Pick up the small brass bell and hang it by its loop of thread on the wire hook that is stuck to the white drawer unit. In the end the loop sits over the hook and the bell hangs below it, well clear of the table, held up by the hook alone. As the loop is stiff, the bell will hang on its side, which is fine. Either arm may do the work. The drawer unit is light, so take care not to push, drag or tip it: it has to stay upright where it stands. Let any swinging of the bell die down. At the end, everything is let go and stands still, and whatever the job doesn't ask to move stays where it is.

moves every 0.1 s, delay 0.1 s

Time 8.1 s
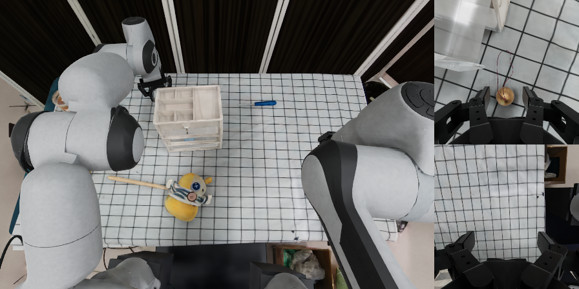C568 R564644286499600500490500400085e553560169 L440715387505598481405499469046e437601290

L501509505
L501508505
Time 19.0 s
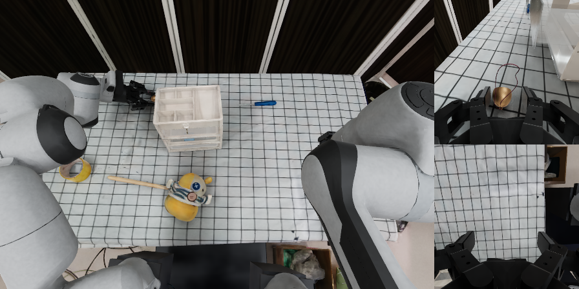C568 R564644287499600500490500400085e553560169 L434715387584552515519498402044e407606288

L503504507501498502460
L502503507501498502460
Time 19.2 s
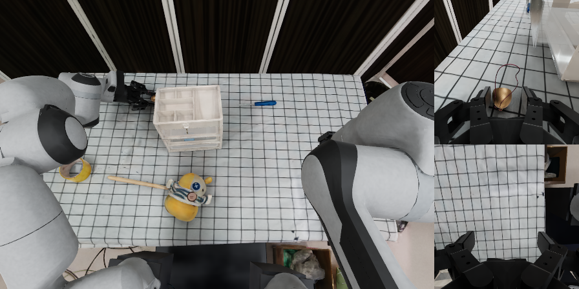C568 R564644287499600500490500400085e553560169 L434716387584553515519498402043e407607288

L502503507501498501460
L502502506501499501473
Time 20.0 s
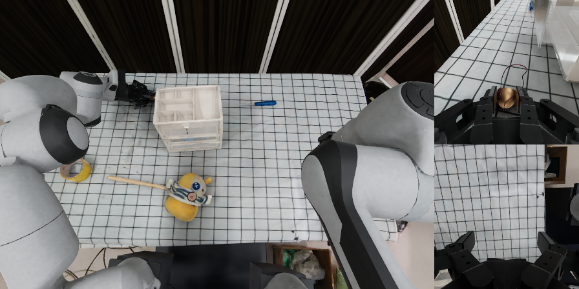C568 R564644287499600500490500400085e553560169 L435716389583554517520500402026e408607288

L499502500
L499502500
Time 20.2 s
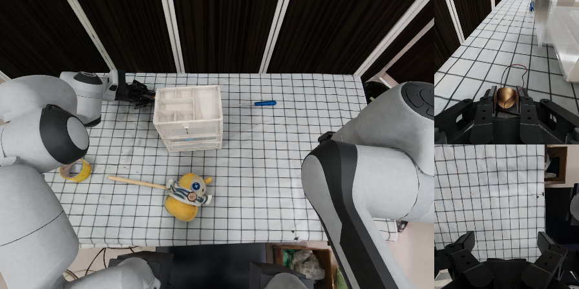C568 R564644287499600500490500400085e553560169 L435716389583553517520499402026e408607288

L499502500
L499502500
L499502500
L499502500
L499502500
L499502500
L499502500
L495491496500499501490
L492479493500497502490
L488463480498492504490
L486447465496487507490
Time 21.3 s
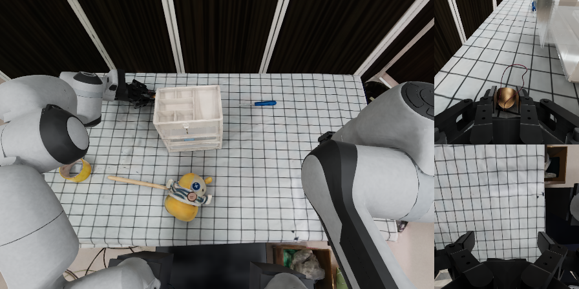C568 R564644287499600500490500400085e553560169 L433715390581555520524500403026e408605288

L488436446494483509490
L493443446495487507490
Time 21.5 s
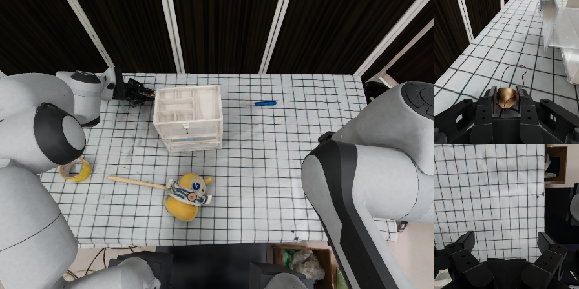C568 R564644287499600500490500400085e553560169 L431712390579557524530500404026e409600286

L497443435494485508490
L499448428492483508490
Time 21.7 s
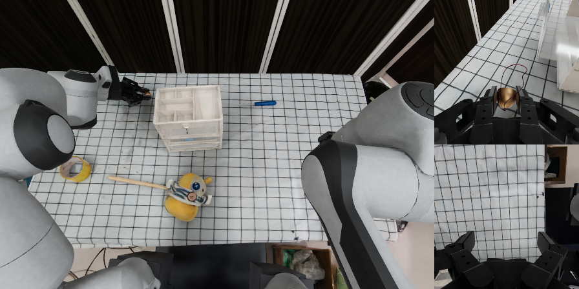C568 R564644287499600500490500400085e553560169 L429702384573561530539499408026e411587278

L501462439493487507490
L502461434492486508490
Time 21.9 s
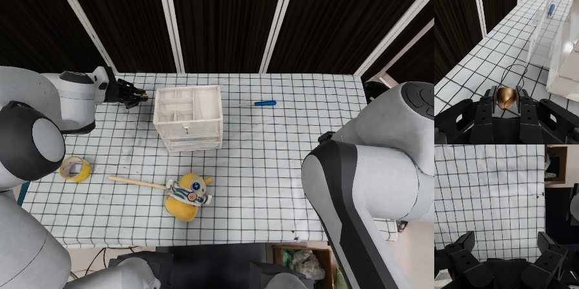C568 R564644287499600500490500400085e553560169 L428698379569564534545498411026e413580274

L502459430492484508490
L501455423491481509490
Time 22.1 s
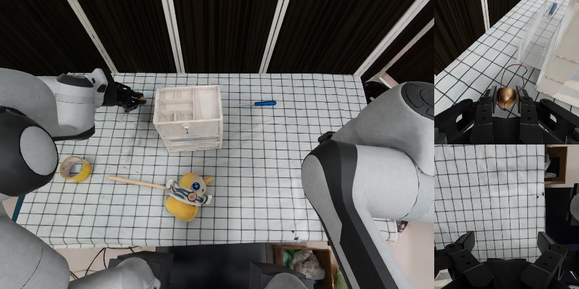C568 R564644287499600500490500400085e553560169 L428693371562569537554497416026e418571265

L503462434493487507490
L504460430493487507490
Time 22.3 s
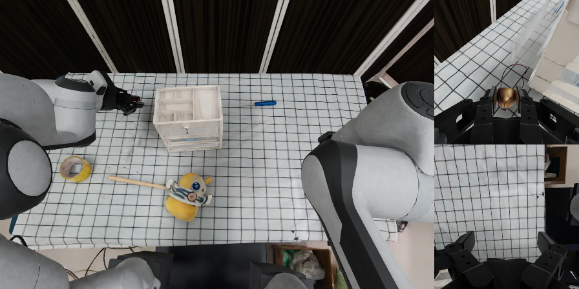C568 R564644287499600500490500400085e553560169 L428688364555573539561496421026e421565258

L504460426493485507490
L504464425492485507490
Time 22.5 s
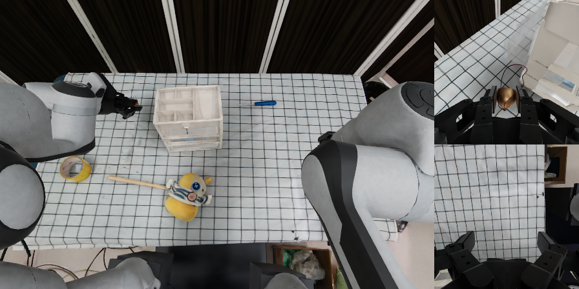C568 R564644287499600500490500400085e553560169 L428685360552575541566496425026e424561251

L506465424492486507490
L507468427492488507490
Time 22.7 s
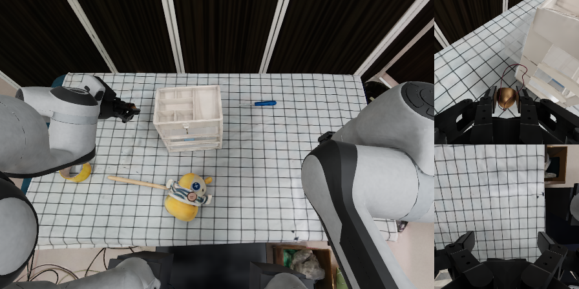C568 R564644287499600500490500400085e553560169 L428680353545578542573495432026e427557242

L509471429492488507490
L511474430492487507490
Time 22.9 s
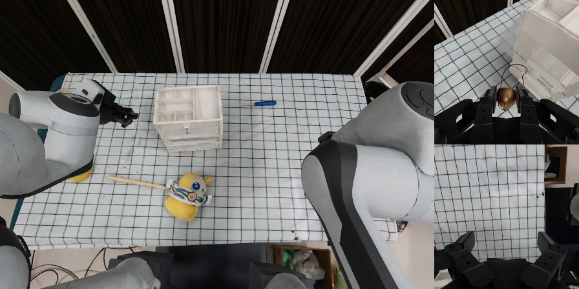C568 R564644287499600500490500400085e553560169 L428675346540581542578494437026e430554233

L512477432492488507490
L516481432492487507490
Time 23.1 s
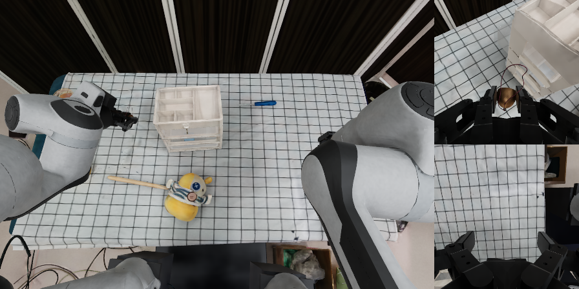C568 R564644287499600500490500400085e553560169 L431671338534584541583493445026e434553221

L517483433492485507490
L515488437492486507490
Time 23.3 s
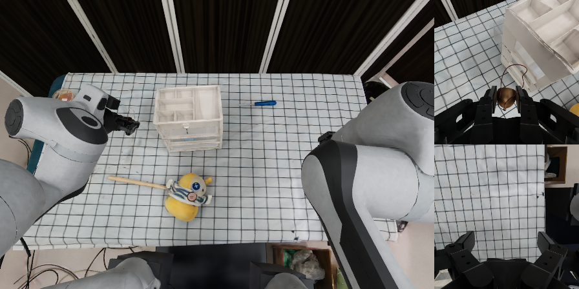C568 R564644287499600500490500400085e553560169 L434668333531586540586492450026e436553214

L517493440493484507490
L519497443492483506490
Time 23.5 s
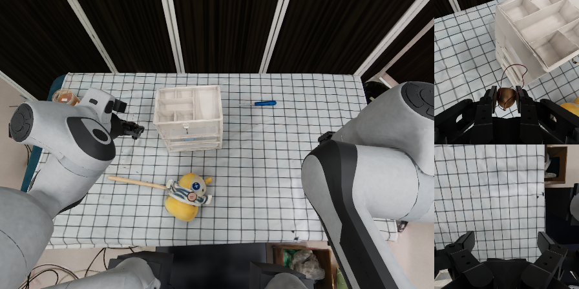C568 R564644287499600500490500400085e553560169 L440665326526588540591492459026e441554203

L515501449493485506490
L518506454493484505490
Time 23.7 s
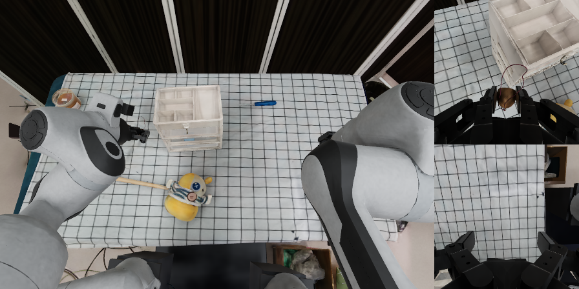C568 R564644287499600500490500400085e553560169 L444664323523589539593491465026e444555197

L519511458493483505490
L517514463493483505490
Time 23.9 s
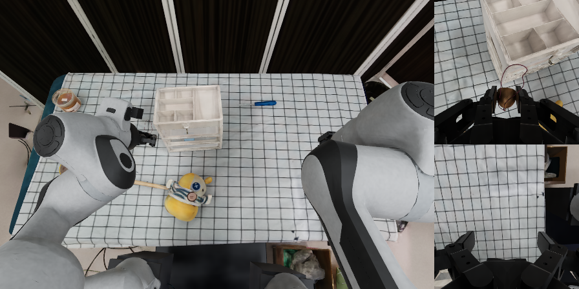C568 R564644287499600500490500400085e553560169 L452663318519590539596490476026e448558190

L518519468495483505490e531522467
L519522473496482504490e529519475
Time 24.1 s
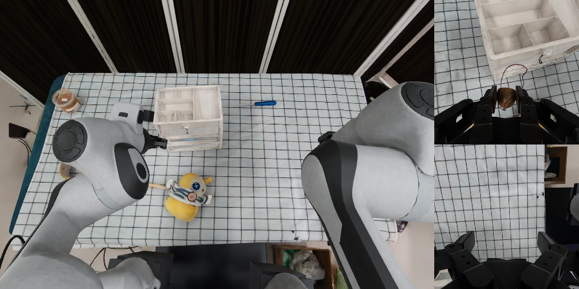C568 R564644287499600500490500400085e553560169 L458665315516591537598489483026e451560187

L517524477497482504490
L514527484499481504490
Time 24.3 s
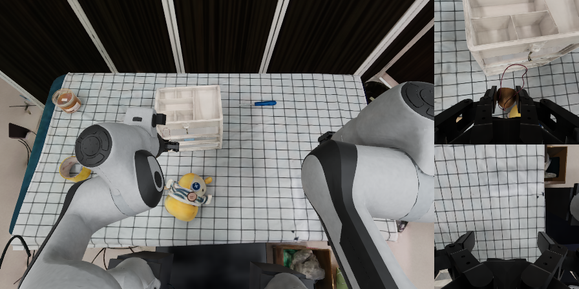C568 R564644287499600500490500400085e553560169 L464667313515592537599488489026e453561186

L511529491501481503490
L509530496502482503490
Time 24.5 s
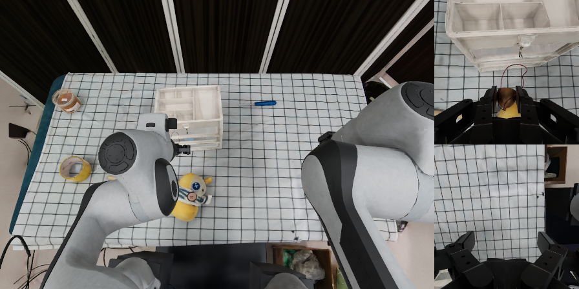C568 R564644287499600500490500400085e553560169 L470669312511592538599489498026e456562186

L501527497501486502490
L498528500500488502490
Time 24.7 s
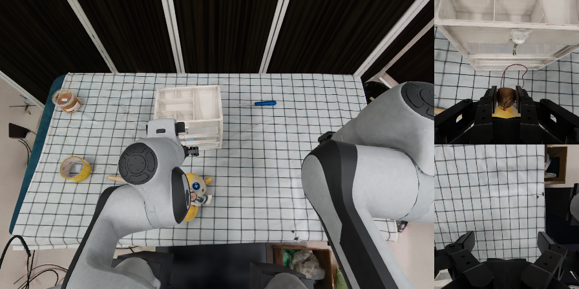C568 R564644287499600500490500400085e553560169 L475673311507591541599489508026e459563186

L496526503500490501490e516498526
L495526504500490501490
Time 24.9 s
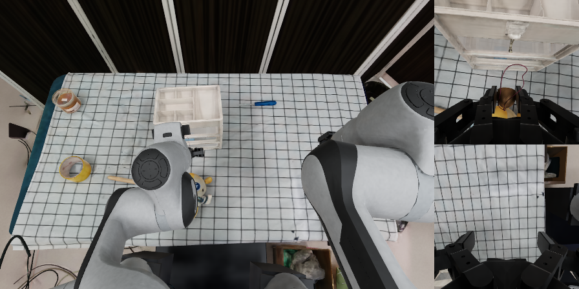C568 R564644287499600500490500400085e553560169 L476675311506590543599489511026e461562188

L493524504500492502490
L491522502500493502490
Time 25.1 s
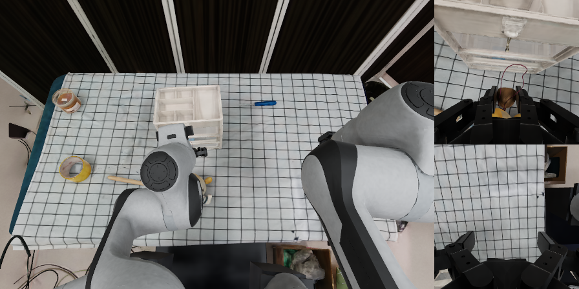C568 R564644287499600500490500400085e553560169 L479678313504590544598488515026e463562192

L489519501500494502490
L488518500500494502490
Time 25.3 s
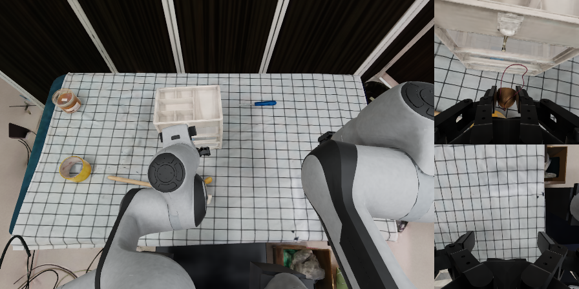C568 R564644287499600500490500400085e553560169 L481679313504589545598487517026e464562195

L487517499500494502490
L487517499499495503490
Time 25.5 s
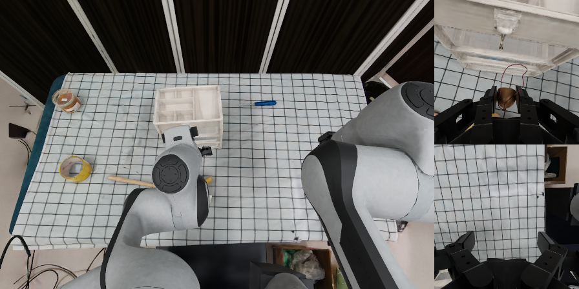C568 R564644287499600500490500400085e553560169 L482680314503589546597486519026e465562197

L486517499499495503490e513504509
L483515498499496503490
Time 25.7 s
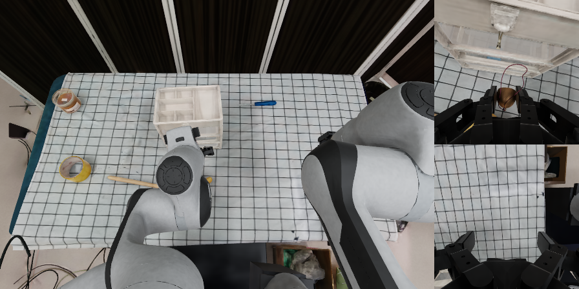C568 R564644287499600500490500400085e553560169 L483681314503589546597486521026e466562198

L481512498499497503490
L479511497499498504490
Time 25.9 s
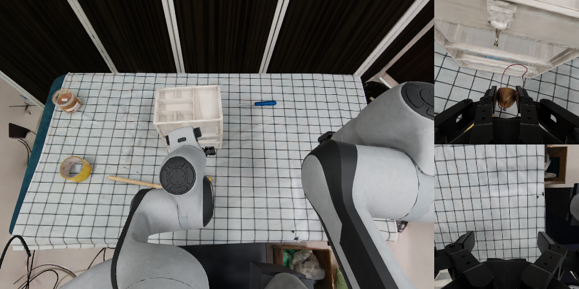C568 R564644287499600500490500400085e553560169 L484682314503588547596485522026e467562199

L478510497498498504490
L478511496498498504490
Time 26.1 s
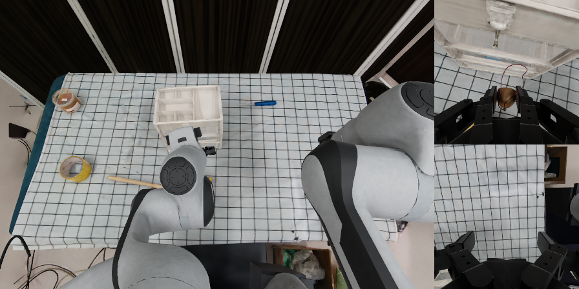C568 R564644287499600500490500400085e553560169 L484682315503588547596485522026e467562199

L478511496498498504490
L480510495498499504490
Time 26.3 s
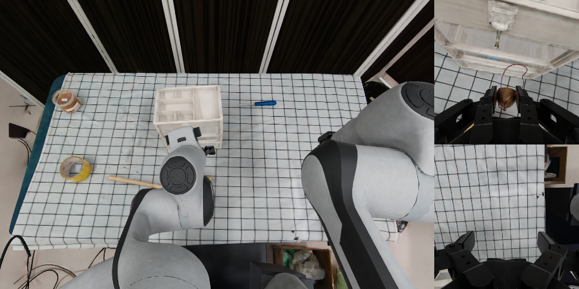C568 R564644287499600500490500400085e553560169 L482682315502589546596486523026e468562199

L484508495499499503490
L489505495
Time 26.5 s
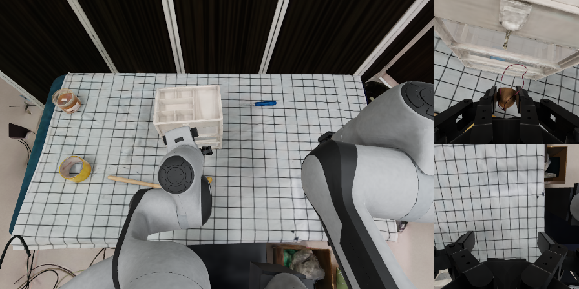C568 R564644287499600500490500400085e553560169 L479684314500589546596487524026e468562200

L495502497
hold
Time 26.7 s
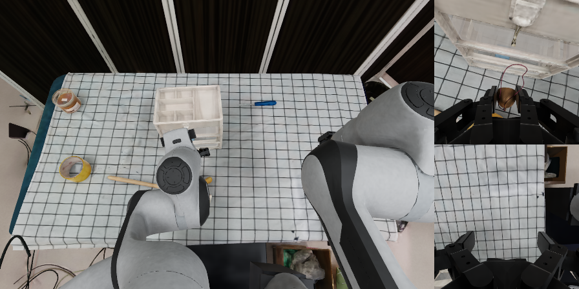C568 R564644287499600500490500400085e553560169 L478685313499589545596488525026e468562200

hold
L500498501
